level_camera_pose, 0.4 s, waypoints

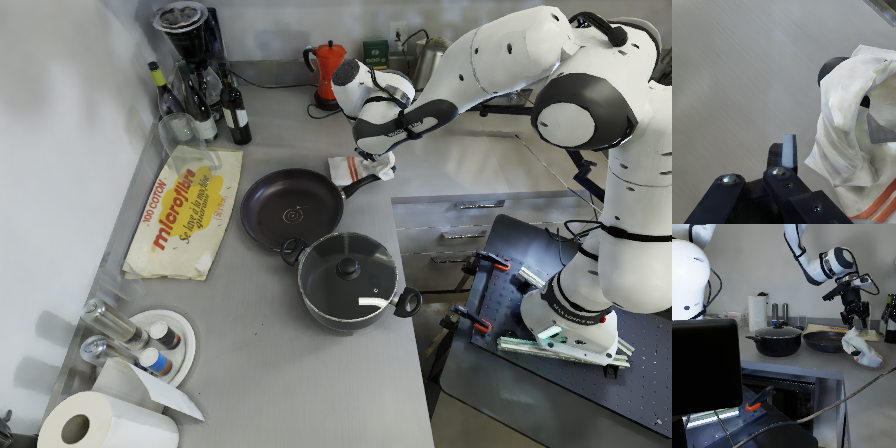R 135 755 801, 34 90 25, -67 42 -61, 60. Camera 921, 0 82 58, 100 0 0
R534689450534590525433542439060

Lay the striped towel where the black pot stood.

R535696453533590527434543438061
